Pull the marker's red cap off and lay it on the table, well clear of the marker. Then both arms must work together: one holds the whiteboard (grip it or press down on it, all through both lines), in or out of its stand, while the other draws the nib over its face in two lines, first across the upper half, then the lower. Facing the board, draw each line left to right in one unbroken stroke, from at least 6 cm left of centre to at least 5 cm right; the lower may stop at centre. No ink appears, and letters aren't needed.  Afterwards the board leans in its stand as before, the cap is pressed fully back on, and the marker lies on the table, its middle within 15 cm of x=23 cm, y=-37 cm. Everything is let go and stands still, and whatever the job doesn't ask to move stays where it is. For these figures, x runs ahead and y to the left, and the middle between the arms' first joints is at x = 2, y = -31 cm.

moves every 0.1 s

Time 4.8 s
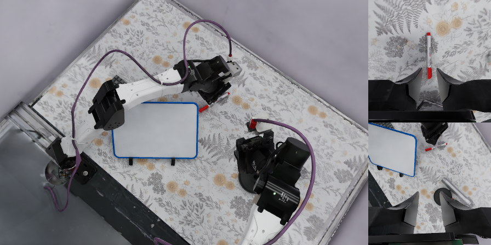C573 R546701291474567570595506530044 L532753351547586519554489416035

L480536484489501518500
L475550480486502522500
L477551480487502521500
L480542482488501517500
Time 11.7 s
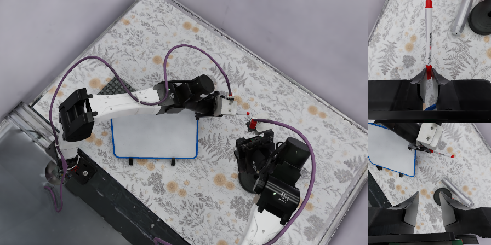C573 R546701291474567570595506530044 L535739329577563497483517403013

L515429479534538459490
L513435480534535460490
L513439481533532460490
L515441482529526464490
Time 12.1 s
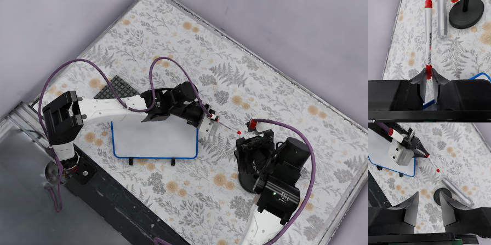C573 R546701291474567570595506530044 L532738321586548481459542419013

L516441482526521467490
L518439489520514472490
L516441495515508476490
L514444502511504480490
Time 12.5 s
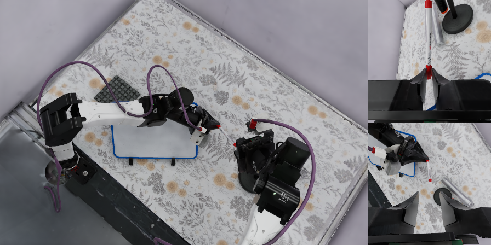C573 R546701291474567570595506530044 L534735316588540474454556431013

L512449506508502482490
L511452505507501484490
L510453506507500485490
L509457506506500486490
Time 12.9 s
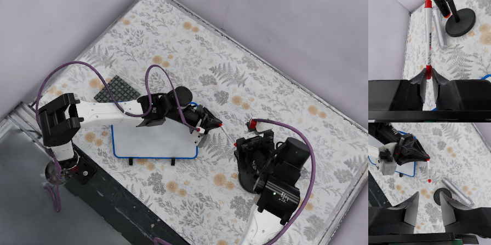C573 R546701291474567570595506530044 L535732315589537473455560434013

L508465505504500489490
L507477505503499492490
L506489503501499496490
L503496502
